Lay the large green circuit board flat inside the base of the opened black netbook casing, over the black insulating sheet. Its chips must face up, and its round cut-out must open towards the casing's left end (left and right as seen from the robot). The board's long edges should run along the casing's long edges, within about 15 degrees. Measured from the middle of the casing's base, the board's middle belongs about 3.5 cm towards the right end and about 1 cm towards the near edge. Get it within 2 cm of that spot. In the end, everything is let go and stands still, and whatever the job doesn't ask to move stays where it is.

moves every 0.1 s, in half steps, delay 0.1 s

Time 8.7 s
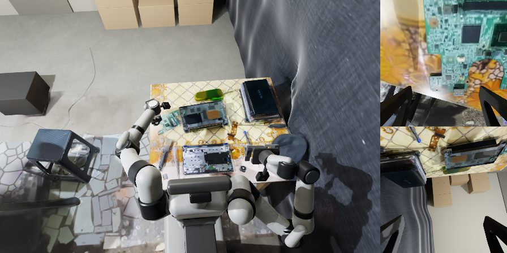C560 R567708344488566574401489494089e595731261 L443782422500600500545500411075e431709339

L502516497
L503516499
L503512499
L498510499
L497508498
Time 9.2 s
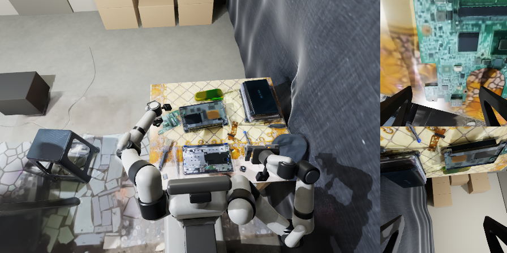C560 R567708344488566574401489494089e595731261 L444785422500600500544500410075e432711339

L496510500
L497510498
L498510499
L498510499
L500500500
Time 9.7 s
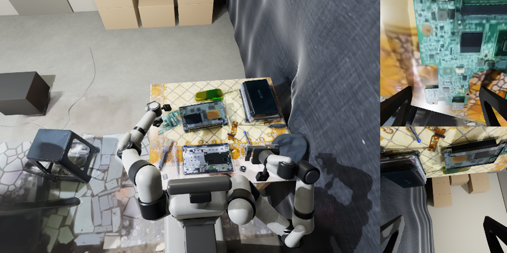C560 R567708344488566574401489494089e595731261 L444786422500600500544500410076e432712339

hold
hold
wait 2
L498500499500500500460
L498500499500500500460
L498500499500500500460
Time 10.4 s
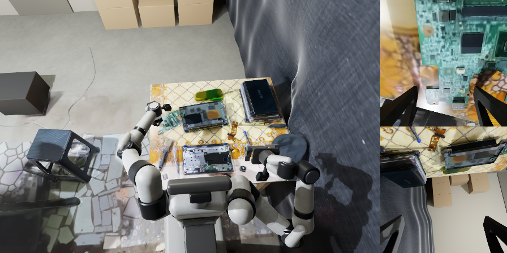C560 R567708344488566574401489494089e595731261 L444786422500600500544500410055e432712339

L500500500500500500460
L500500500500500500460
L500500500500500500460
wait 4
L498498496
L495494492
L496492483
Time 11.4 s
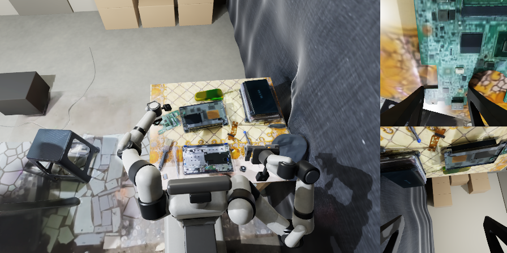C560 R567708344488566574401489494089e595731261 L444786422500600500544500410048e431711339

L489492476
L484492469
L483492463
L487482464
L491470466
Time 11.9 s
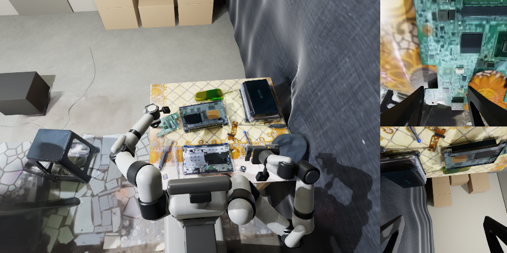C560 R567708344488566574401489494089e595731261 L442784414500600500544500410048e423710333

L498458466501500498490
L500446469502504497490
L502440463504508493490
L503440454505512492490
L520450446505514489490
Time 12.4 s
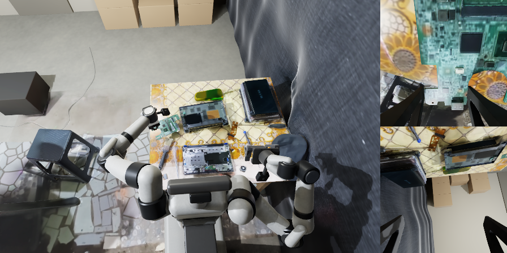C560 R567708344488566574401489494089e595731261 L445772405505600501538499407048e414705326

L535458444506514487490
L567480443503518488490
L585498445503520492490
L593508450502520497490
L602512451499522497490
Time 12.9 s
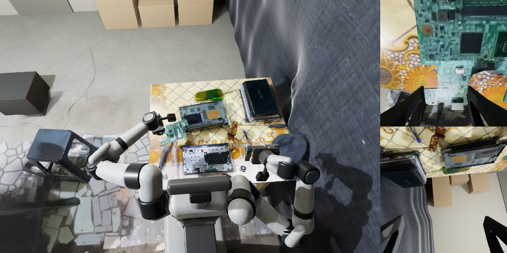C560 R567708344488566574401489494089e595731261 L460767391513599503523500403048e409702320

L604506459501522498490
L606502460503522499490
L606498463503520499490
L607500461503516499490
L607500461504510505490
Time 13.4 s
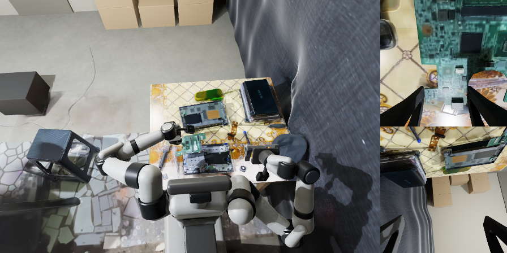C560 R567708344488566574401489494089e595731261 L482771380513599499509498400048e416706326

L609502458502506511490
L597504462501504513490
L583506470503502514490
L564510474502500511490
L557512474503502507490
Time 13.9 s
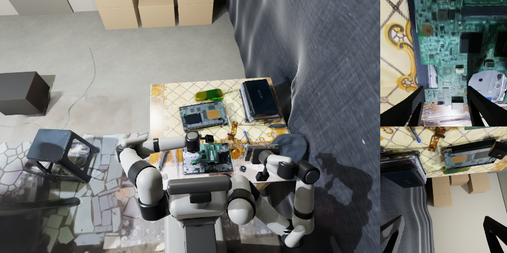C560 R567708344488566574401489494089e595731261 L503774369503600499506498400048e432708338

L539510480
L530504486
L519504493
L512502496
L504500498
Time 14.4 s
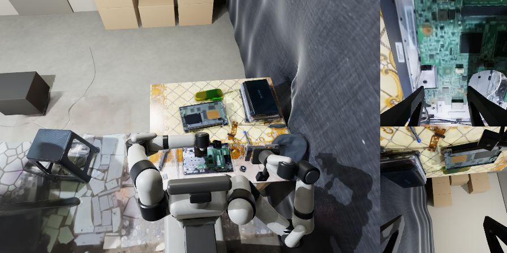C560 R567708344488566574401489494089e595731261 L511777365501600500505500400048e441707342

L503500499
hold
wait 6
L500506500
L500512500
L500514500499500502490
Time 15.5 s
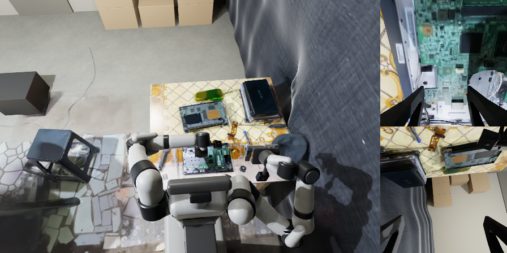C560 R567708344488566574401489494089e595731261 L511777365500600500506500400048e442707342

L502514501
L503516499
L501516498
L501516498
L503512499e505492503
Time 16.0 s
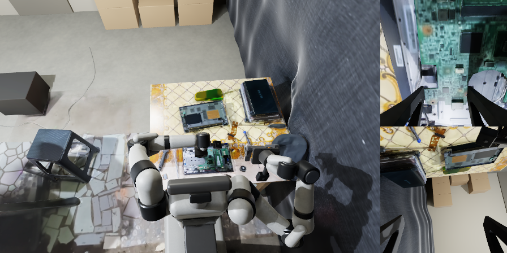C560 R567708344488566574401489494089e595731261 L511780365500600499506499400048e442708342

L503510499e507490504
L501508498
L502508501
L500508500
L498510499
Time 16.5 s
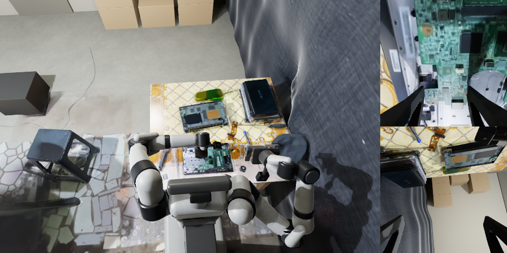C560 R567708344488566574401489494089e595731261 L511782365500600500506500400048e443707343

L499512497
L498512499e507488504
L497514498e507486504
L500500500500500500490
L500500500
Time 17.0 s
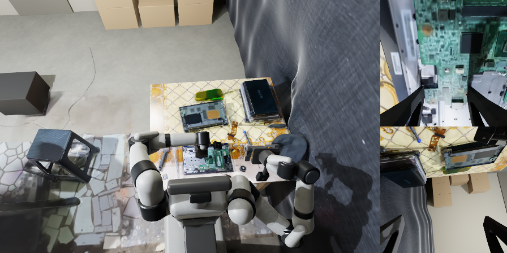C560 R567708344488566574401489494089e595731261 L512783366501600500506500400048e444705343

hold
hold
hold
L498502499500500500519
L500502500500500500519
L500502500500500500517
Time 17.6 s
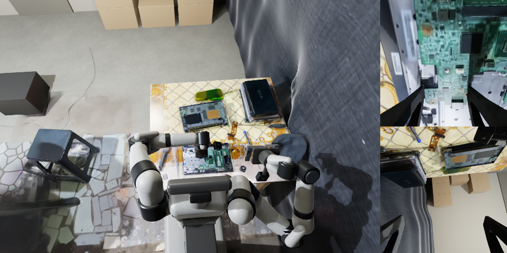C560 R567708344488566574401489494089e595731261 L512783366501600501506500400055e444705343

hold
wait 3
L498492499
L498482499
L498462499
L502442501
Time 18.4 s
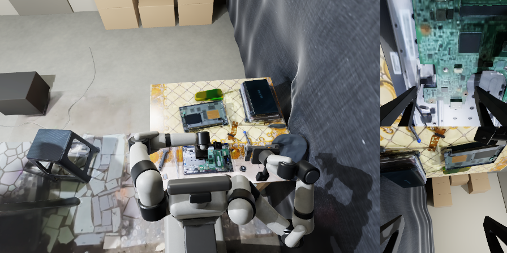C560 R567708344488566574401489494089e595731261 L512782365501600500506500400064e444703343

L499420509e498426506
L495408511e498406503
L497408524
L497420524
L497444508
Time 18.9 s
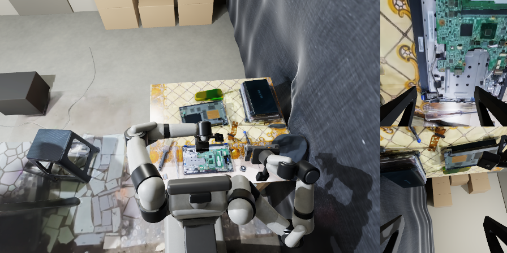C560 R567708344488566574401489494089e595731261 L512763369500600501506501400064e444688344

L497458505e505436489
L499476502e505452492
L495488508
L494500506
L493500503
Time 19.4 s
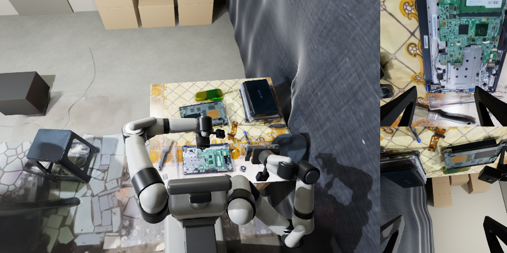C560 R567708344488566574401489494089e595731261 L513756369501600500505500400064e445678343

L494500501
L496500500
hold
hold
hold
hold
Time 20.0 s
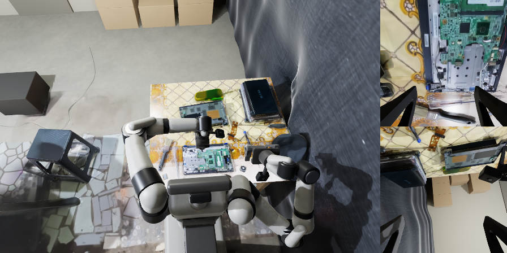C560 R567708344488566574401489494089e595731261 L512756369501600500506500400064e445678343

hold
hold
hold
hold
hold
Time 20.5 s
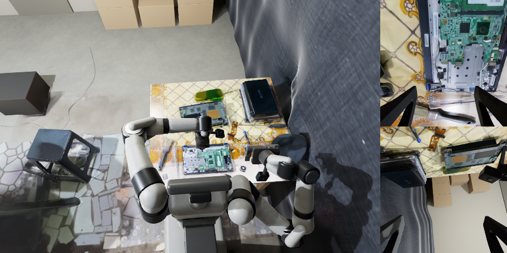C560 R567708344488566574401489494089e595731261 L512756369501600500506500400064e445678343

hold
hold
hold
hold
hold
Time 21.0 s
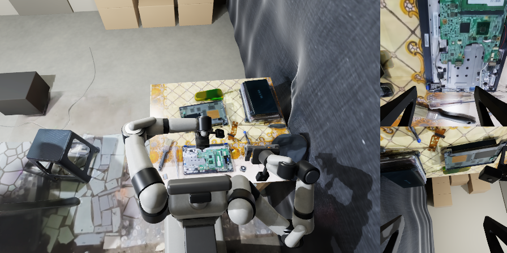C560 R567708344488566574401489494089e595731261 L512756369501600500506500400064e445678343

done
